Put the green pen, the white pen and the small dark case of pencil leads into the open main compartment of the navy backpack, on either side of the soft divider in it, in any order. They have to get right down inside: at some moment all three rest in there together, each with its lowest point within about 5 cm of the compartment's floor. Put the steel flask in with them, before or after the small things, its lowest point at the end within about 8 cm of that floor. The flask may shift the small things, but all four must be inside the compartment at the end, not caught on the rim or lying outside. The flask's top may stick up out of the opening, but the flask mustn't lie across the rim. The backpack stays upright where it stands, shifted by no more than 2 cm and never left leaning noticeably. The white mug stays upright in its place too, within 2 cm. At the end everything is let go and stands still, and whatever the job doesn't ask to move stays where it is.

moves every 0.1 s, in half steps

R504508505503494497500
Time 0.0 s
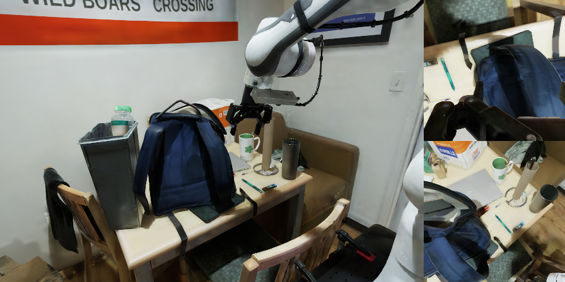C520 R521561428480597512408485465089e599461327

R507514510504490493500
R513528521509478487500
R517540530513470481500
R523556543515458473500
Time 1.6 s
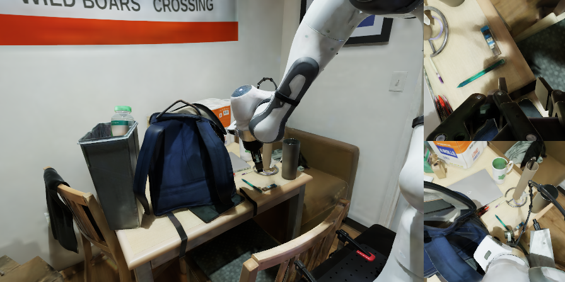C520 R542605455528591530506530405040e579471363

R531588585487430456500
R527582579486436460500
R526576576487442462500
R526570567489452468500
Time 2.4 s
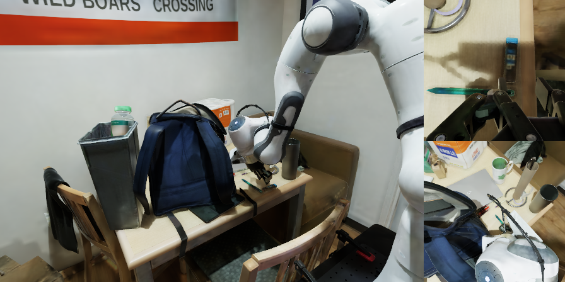C520 R550627467539585535553510416040e570485381

R503514526501492496500
R500502523501494498500
R499496519
R499494517
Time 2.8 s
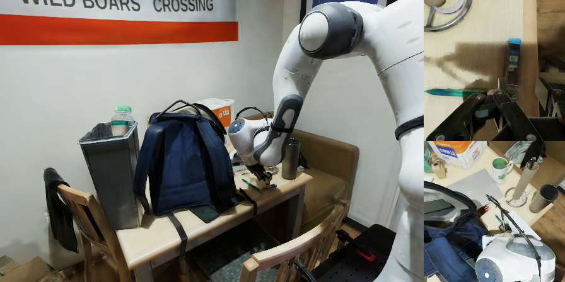C520 R551629469540585535555508417040e569487383

R499494517
R500496513
R500500508
R501502504
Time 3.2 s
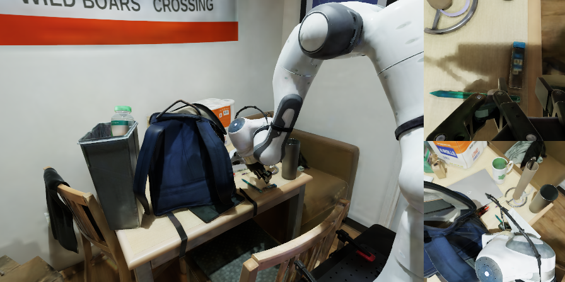C520 R551628471540584536556509418040e570487383

hold
hold
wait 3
R500506500
R502512501499502502500
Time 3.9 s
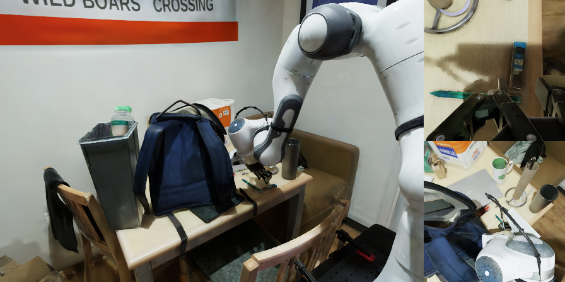C520 R551629471540584536557509418040e569487383

R507524504
R512534507
R513540509501504502500
R511542509
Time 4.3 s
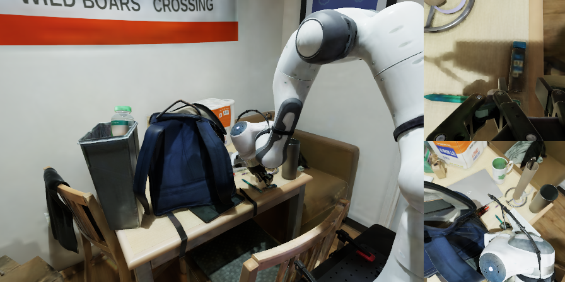C520 R553633471539585535557508418040e569490385

R509538510502506501500
R507532508502508501500
R505526509502508501500
R504522507502506501500
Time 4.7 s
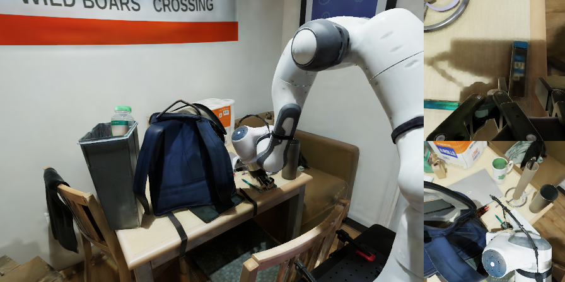C520 R554638472540585535556508417040e568493388

R504518505502506501500
R503516503502506501500
R501516504502506501500
R499516502503504503500
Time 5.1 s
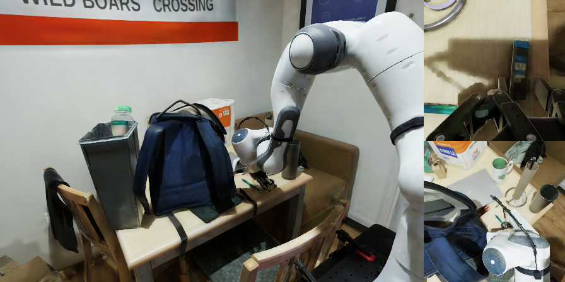C520 R555640473540585534555507417040e567495389

R499514502
R498514501
R500510500502506501460
R500506500502506501460
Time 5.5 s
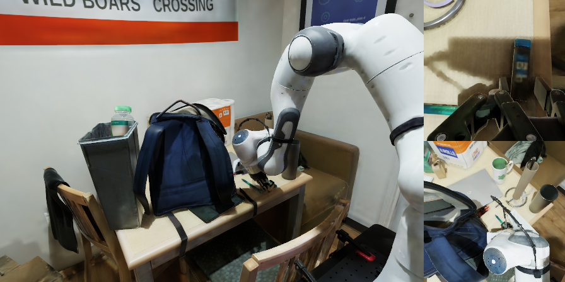C520 R555641473540585535555508417033e567495390

R498506501502504501462
R499508498502504501472
R499508498502504501480
R499508498502506501481
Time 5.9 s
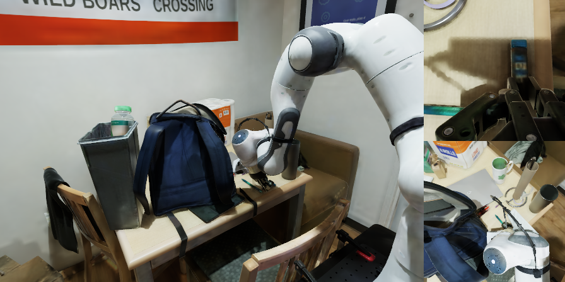C520 R555641473540585535555508417019e567495390

R499508496502504501481
R499508496
R499508496
R499508496
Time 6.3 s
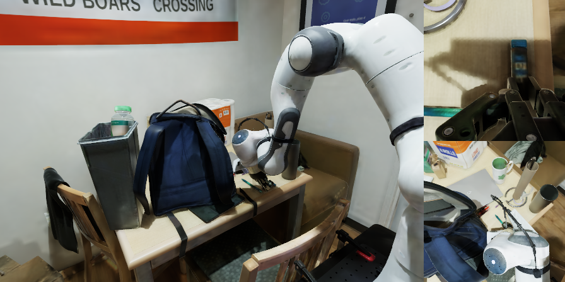C520 R555641474540585535554510416019e567495389

R499508496
R499508496
R499508496
R499508496
R499508496
R496498495
R494488493
R491468490
R486446489500498500490
R483410486502496501490
R482376482506496500490
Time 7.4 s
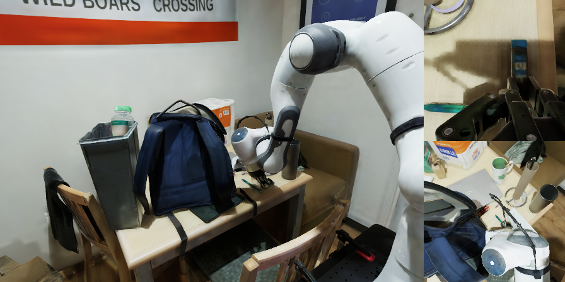C520 R552637475539584537554512417019e568493388

R484340475511494501490
R489314468516494499490
R487296464516492497490
R484288461518492497490
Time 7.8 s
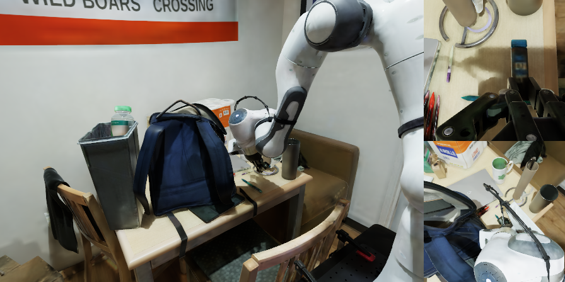C520 R547614476535582546556521420019e572482377

R472294460509492495490
R458304458500490494490
R438318458488488493490
R421332459477486494490
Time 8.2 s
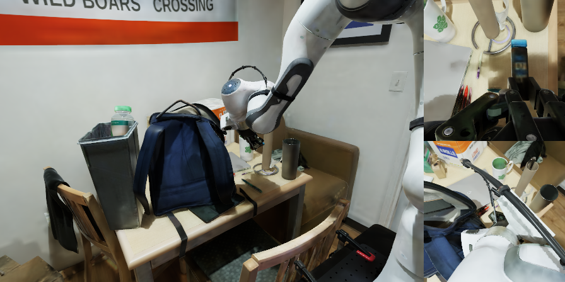C520 R538587475533580550560523423019e577472364

R404342466469486494490
R392350473465484496490
R382366482462484499490
R376380489461484503490
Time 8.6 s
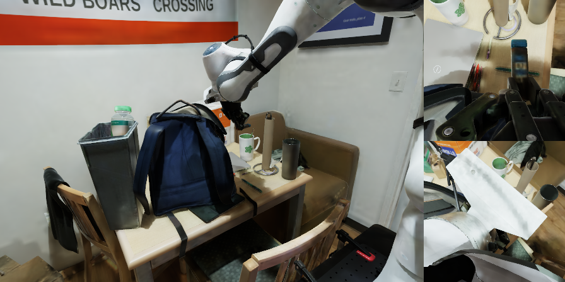C520 R524567472531585542564514424019e577469359

R376406497462484507490
R378430504462486511490
R390456507465488515490
R398470509465488516490
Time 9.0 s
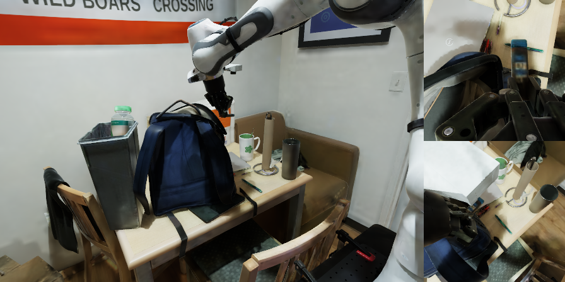C520 R506553474523593529567506426019e570474366

R417480508469490515490
R430484504473490514490
R453486497478492511490
R471486492483492507490
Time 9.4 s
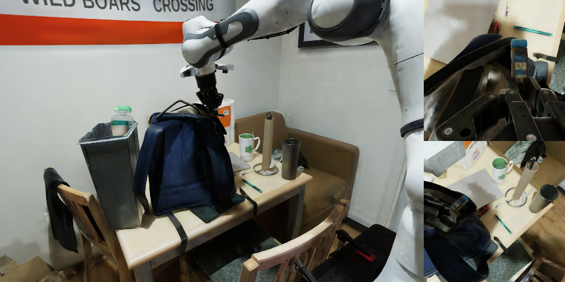C520 R497553476518596522568504427019e566480372

R483486486487494504490
R488484481488494503490
R489484478490494503490
R491484476490492503490
